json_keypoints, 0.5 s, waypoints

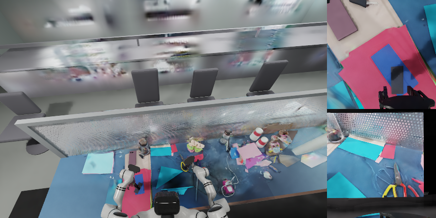R 438 -191 45, 49 22 -84, 41 -91 0, 54. L 273 258 67, 0 -1 -100, -45 -89 1, 55. Camera -44 3 1375, 67 -1 -74, -4 -100 -3
{"right": {"points": [379.5, -217.9, 146.5, 422.9, -157.4, 45.4, 453.4, -224.7, 45.2]}, "left": {"points": [272.9, 259.3, 186.6, 256.3, 225.0, 66.9, 290.1, 291.5, 66.3]}}

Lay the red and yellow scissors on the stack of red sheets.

{"right": {"points": [381.0, -221.6, 148.4, 424.8, -161.8, 47.2, 455.1, -228.5, 47.4]}, "left": {"points": [262.9, 257.4, 172.6, 246.6, 223.8, 52.8, 279.7, 289.5, 52.4]}}
